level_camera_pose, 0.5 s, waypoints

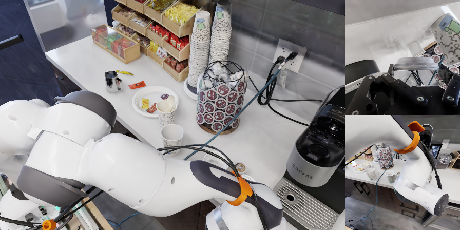R 242 785 461, 20 47 86, -76 -48 43, 87. Camera 863, 0 69 72, 100 0 0
R560696365520547586424452543087

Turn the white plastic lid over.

R559692367520544587526412539076
